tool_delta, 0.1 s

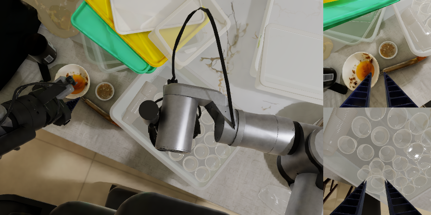R 34 856 62, 0 100 4, 100 0 5, 40. L -243 875 171, 44 78 45, 59 13 -80, 27. Camera 965, 0 99 15, 100 0 0

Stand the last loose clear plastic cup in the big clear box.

R512449516499500519496 L496499500500500499499
